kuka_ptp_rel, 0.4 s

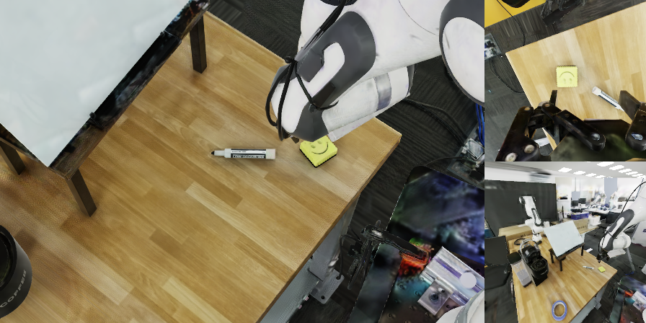R joints -21 13 -11 -151 6 164 -9, 356 -237 145, -1 -1 -100, 51 86 -1, 88. Camera 204 352 1173, 20 -41 -89, -90 -44 0

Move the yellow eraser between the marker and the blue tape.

PTP_REL {A1 -4.53, A2 6.26, A3 3.17, A4 2.62, A5 1.61, A6 3.68, A7 -3.03}
